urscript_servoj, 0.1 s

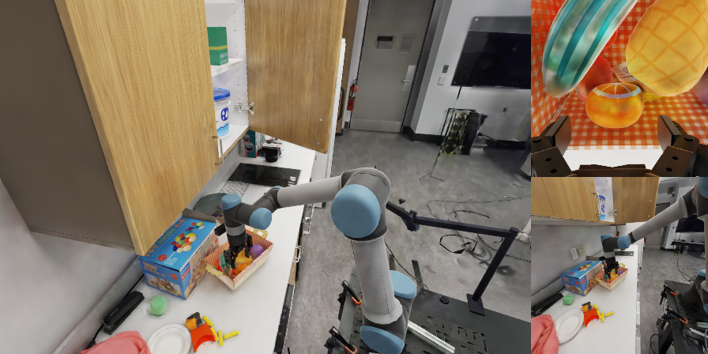R joints -200 -70 99 -113 -89 7, 573 -58 315, -10 5 -99, -44 -90 0, 70. Camera 282 697 1168, 21 -84 -49, -97 -24 0
servoj([-3.4830, -1.2252, 1.7311, -1.9660, -1.5589, 0.1151])
rq_move(46)

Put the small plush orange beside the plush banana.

servoj([-3.4826, -1.1899, 1.7701, -2.0404, -1.5589, 0.1150])
